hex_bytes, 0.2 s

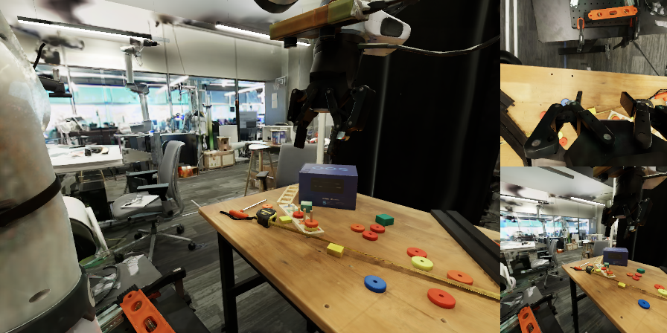R 106 51 374, -24 97 -8, -59 -8 80, 61. Camera 315, -1 21 98, 100 3 0

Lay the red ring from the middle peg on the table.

6299798BE844793702414
